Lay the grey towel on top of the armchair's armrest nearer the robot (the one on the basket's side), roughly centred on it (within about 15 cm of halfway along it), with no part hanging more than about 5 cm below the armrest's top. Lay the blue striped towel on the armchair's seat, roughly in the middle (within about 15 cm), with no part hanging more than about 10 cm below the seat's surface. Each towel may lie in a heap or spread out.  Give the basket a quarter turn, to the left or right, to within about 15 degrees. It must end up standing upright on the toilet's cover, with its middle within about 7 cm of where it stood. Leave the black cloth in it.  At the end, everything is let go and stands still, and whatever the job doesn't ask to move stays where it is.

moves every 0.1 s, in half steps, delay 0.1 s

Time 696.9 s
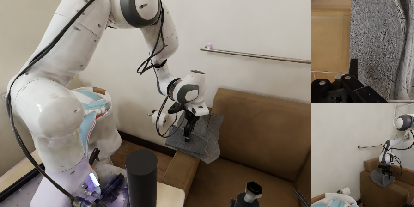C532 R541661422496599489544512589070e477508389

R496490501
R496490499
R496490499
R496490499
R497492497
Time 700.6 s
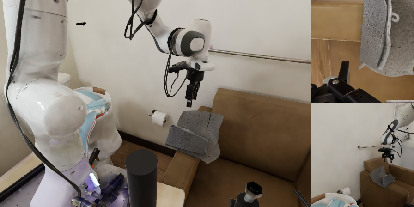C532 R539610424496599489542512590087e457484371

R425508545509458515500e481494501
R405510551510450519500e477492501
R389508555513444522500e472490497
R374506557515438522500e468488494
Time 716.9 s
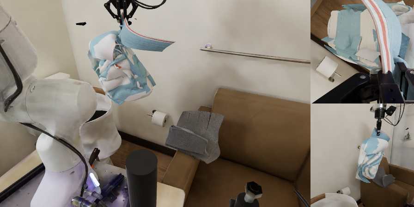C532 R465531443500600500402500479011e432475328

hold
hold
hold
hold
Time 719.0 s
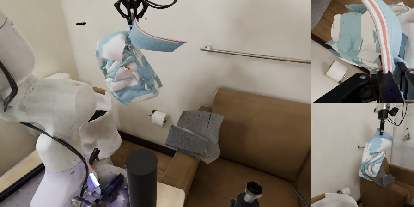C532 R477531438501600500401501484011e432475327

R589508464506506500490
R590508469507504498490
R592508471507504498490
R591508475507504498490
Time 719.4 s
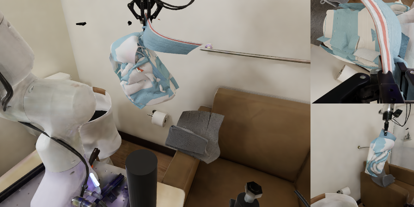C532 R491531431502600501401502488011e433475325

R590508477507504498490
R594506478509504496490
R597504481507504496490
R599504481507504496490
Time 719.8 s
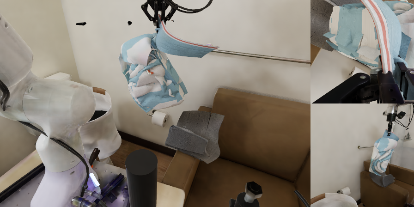C532 R503531425502600503400503492011e433476325

R601504484505504495490
R605506485506504493490
R605506485506502493490
R607506485506502493490
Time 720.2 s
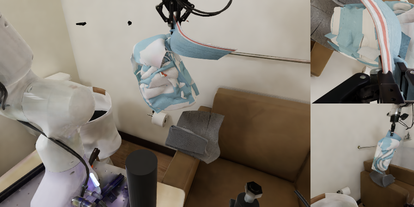C532 R516531419504600506400504495011e434476325

R607506483506502493490
R607504483506502493490
R605504485506502493490
R604504487506500493490
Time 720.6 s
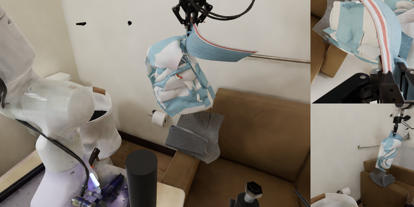C532 R530532413507599508400507497011e436475328

R604504489505500495490
R603504491507500496490
R605504491508500494490
R607504492508500494490
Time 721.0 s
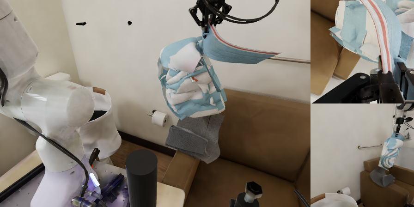C532 R544532407509599510400510498011e439475332

R608504490508500494490
R610504490508500492490
R610504488506500491490
R610504488506500491490
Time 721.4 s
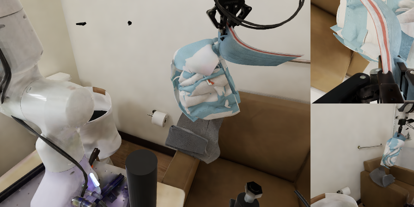C532 R557533402512599513401512498011e443475339

R613502487506498491490
R615500485507498489490
R617500484505500489490
R617500484503500488490
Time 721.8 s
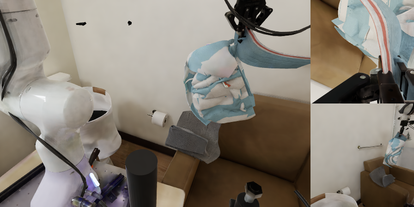C532 R570533398514598516401514498011e447476348

R617502484503500488490
R618506482503500488490
R616510479503500488490
R614512479503500488490
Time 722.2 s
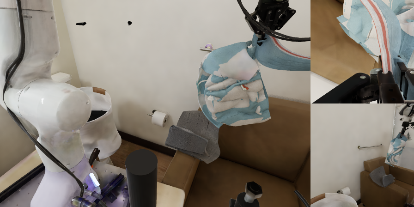C532 R584534393517597519402518498011e455479357

R612520480502500490490
R610526482502498490490
R605532485504498493490
R598542487504498493490
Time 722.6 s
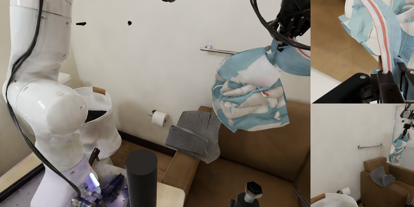C532 R598538388521595521402522499011e465485364

R593550490506498493490
R591554492506498493490
R585560496506498493490
R581566497506500493490
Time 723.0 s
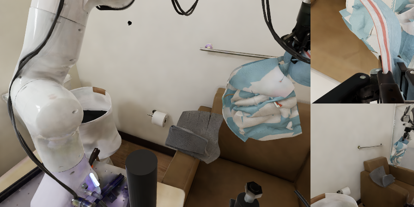C532 R609546384522595523403523498011e474492366

R579570499504500493490
R572576501504500493490
R567580504506500491490
R560582507506500491490
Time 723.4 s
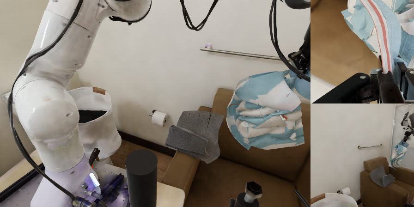C532 R617558382522594525403523498011e482498367

R554584507506500493490
R548584508506500493490
R543584509506500493490
R543586509506500493490
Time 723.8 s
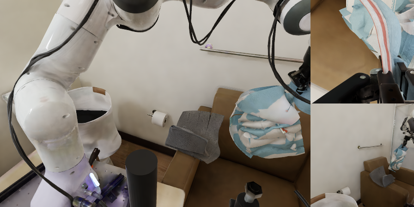C532 R622573381522594526403523498011e487504368

R541588508505500495490
R540588506505502495490
R540588506506502493490
R542588506506502493490
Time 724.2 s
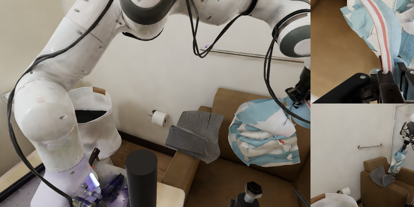C532 R624587381521594528403522498011e492509368

R542588506506500493490
R542590506506500493490
R542590504506500493490
R542590504505502495490
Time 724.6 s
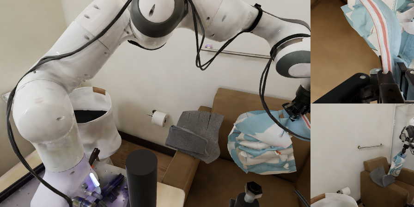C532 R627601381521593529403522497011e496516368

R544590505505502495490
R544592505506502493490
R544592507506500493490
R540594506505500495490
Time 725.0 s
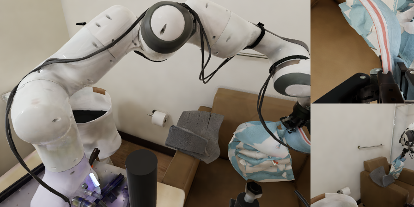C532 R629615381520593531402522498011e501525367

R538596505505500495490
R535594507505502495490
R523594506505502497490
R511594507506502500490
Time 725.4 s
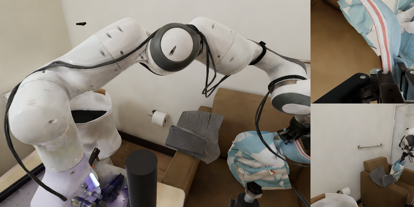C532 R631630381518593532402520498011e505534365

R506582508
R492578508506500501490
R482576508505500503490
R480564507
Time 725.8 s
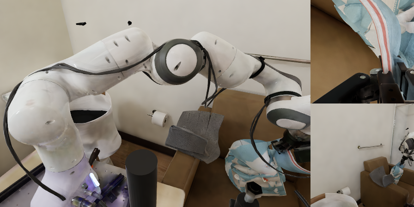C532 R629643381515593533401517498011e507541364

R470566505503502503490
R460568502503502505490
R459564500503502505490
R447572497500502506490
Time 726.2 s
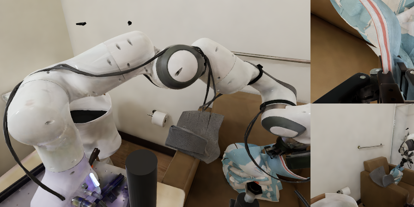C532 R624651382511593535401513497011e507543364

R434584492498502508490
R433586489498502508490
R421594487496504509490
R411604484493504511490
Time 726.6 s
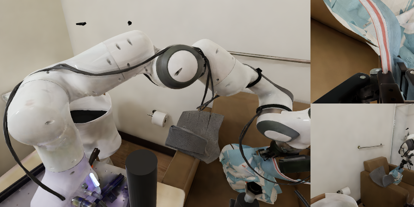C532 R619655383508592538400509497011e507543365

R414602481492504508490
R413610476488504507490
R417614471486504505490
R428606466484504504490
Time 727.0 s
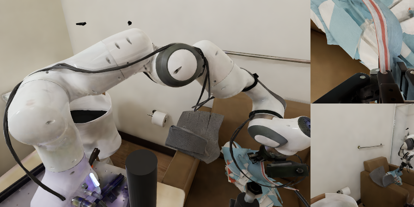C532 R609664386501591540400503497011e506542366

R435612461485504502490
R442618461485504501490
R453608466488504499490
R458606477492502498490
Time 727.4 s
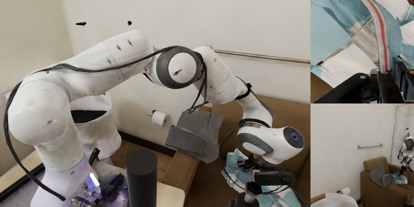C532 R600676383498593537400499497011e506545368

R468600486495502497490
R479588486495504497490
R483592484495504497490
R492594484495504495490
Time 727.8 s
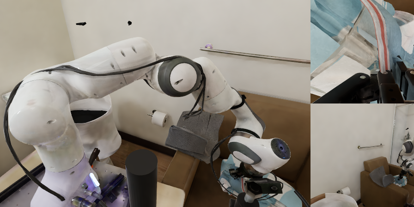C532 R594688383496593536400497497011e507551369

R497592481495504495490
R501580480495504495490
R503572480498504493490
R504562483498504493490
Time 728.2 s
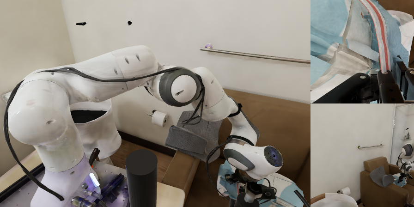C532 R591698383496593535400497497011e507557368

R504556484498504493490
R504550483495504495490
R504548483495504495490
R502548482495504495490
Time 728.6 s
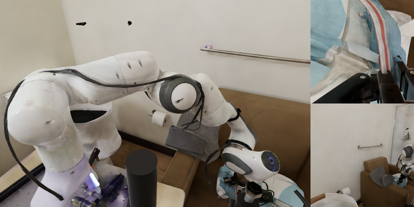C532 R591702383496593536400498497011e507561367

R500548482495504495490
R500548482495504495490
R501544480495504495490
R503536480495504495490
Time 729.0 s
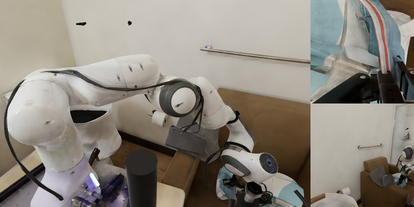C532 R591705383497593536400498496011e507564367

R503530480495504495490
R504526483497504495490
R502524482497504495490
R502526482497504495490
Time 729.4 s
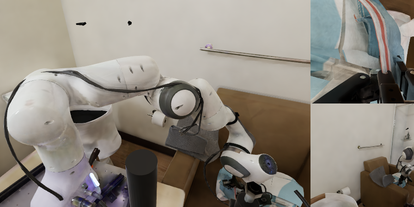C532 R591706383497593536400498496011e507565367

R500524484497504497490
R499518489
R501510496
R502502499
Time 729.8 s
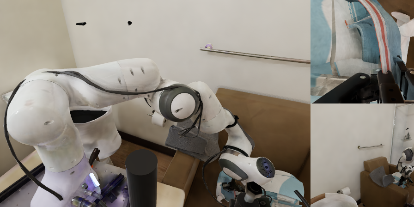C532 R591709381499594535400499498011e507567366

hold
hold
hold
hold
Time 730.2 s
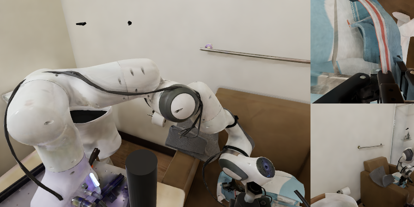C532 R591709381499594535400500498011e507568366

R499502498498500500540
R499500498498500500540
R498500500500500500540
R495498505501500502540
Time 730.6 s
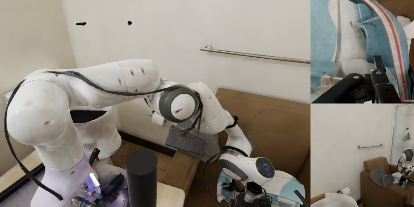C532 R592710380500594534400501499026e507568366

R494496507501498502531
R496496507501498502521
R494496507501498502512
R494496507
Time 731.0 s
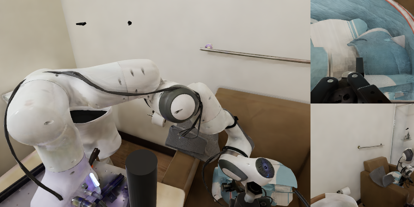C532 R592710380501594534400501499060e506568366

R494496507
R495496505
R497494503
R498494501
